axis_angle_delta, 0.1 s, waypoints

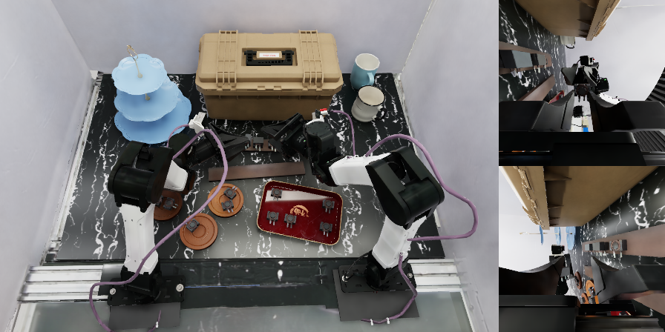R 412 -47 111, 79 52 -31, -9 -40 -91, 58. L 379 40 129, 47 -88 3, 0 4 100, 30. Camera -164 50 946, 49 -3 -87, -5 -100 0

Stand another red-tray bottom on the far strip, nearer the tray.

right position: -0.6 1.2 2.1; rotation: 0.98 -0.21 0.04 19.6; gripper: 5.9
left position: 0.0 0.0 0.0; rotation: -0.33 0.84 -0.42 0.1; gripper: 2.0
